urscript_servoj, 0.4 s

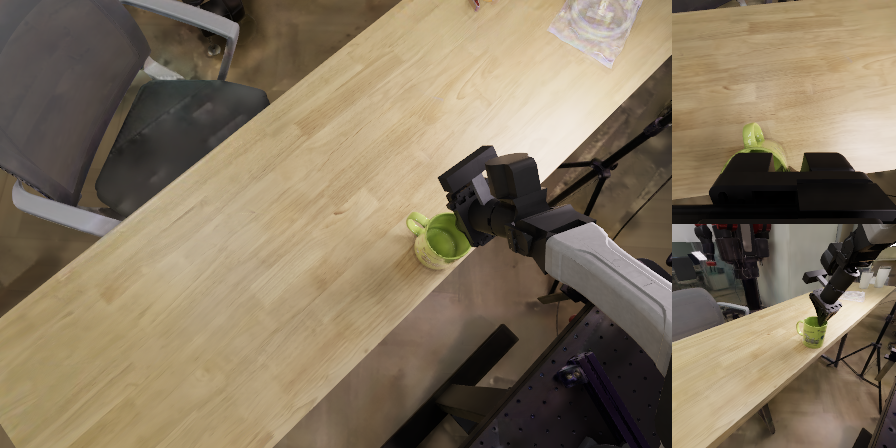R joints -27 124 82 -17 -9 -14, 431 -203 75, 52 -9 -85, -18 -98 -1, 6. Camera 439 120 855, 20 -21 -96, -72 -69 0
servoj([-0.4735, 2.1597, 1.4258, -0.3036, -0.1586, -0.2523])
rq_move(233)

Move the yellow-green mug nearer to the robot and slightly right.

servoj([-0.4715, 2.1534, 1.4463, -0.3253, -0.1581, -0.2457])
rq_move(71)
